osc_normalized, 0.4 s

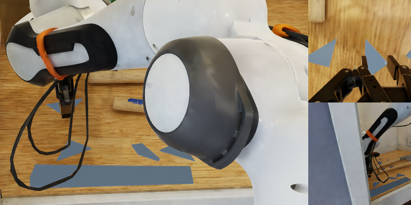R 667 196 38, -3 -6 -100, -99 -12 4, 37. Camera 3 202 870, 62 -18 -77, -11 -98 14

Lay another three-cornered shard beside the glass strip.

[0.019, -0.207, 0.045, -0.117, -0.094, -0.436, 1.00]
